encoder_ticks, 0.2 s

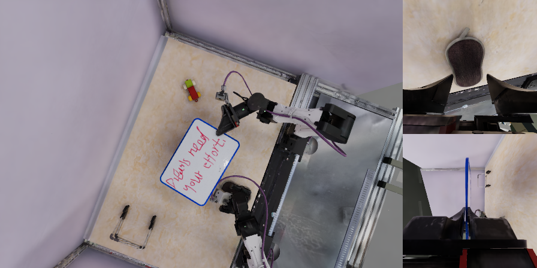R joints -1 81 32 49 -48 89, 354 -164 240, 68 73 -1, -2 0 -100, 5. L joints -54 81 41 -29 -4 -52, 149 77 40, 26 -24 -94, -6 -97 23, 88. Camera 404 -98 1126, 1 -4 -100, -94 -35 0
2032,2975,2417,2601,1496,3063,5,1429,2974,2516,1716,2000,1460,88

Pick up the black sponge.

2032,2975,2417,2601,1496,3063,0,1434,2991,2497,1736,1997,1467,88
